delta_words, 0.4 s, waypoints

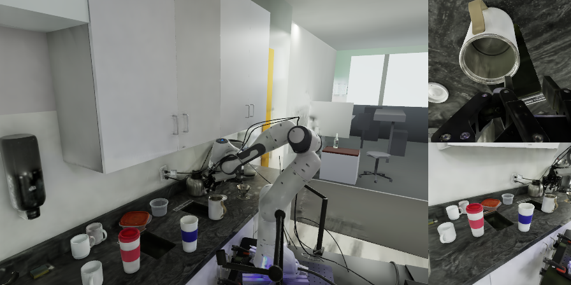R -20 619 1430, -18 95 26, -84 -1 -55, 40. Camera 817, 0 22 98, 100 0 0

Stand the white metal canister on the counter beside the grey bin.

R right 2 down 34 away 8 tipnear 1 cw 2 tipright 1 close 1
